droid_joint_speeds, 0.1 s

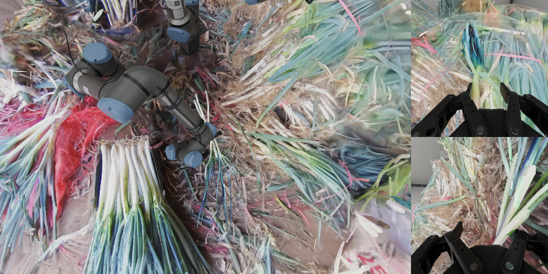R joints -73 -146 -79 -182 220 -135, 622 -7 122, 19 86 -48, -4 -48 -88, 88. L joints -53 -84 -114 -34 130 -40, 406 618 550, -1 79 -61, 100 1 -1, 61. Camera 779 -277 1342, -16 17 -97, 62 79 4

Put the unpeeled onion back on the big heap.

[0.02, -0.03, 0.09, -0.20, 0.07, -0.03, 0.00, 0.00, 0.08, 0.06, -0.18, -0.08, 0.00, 0.31]
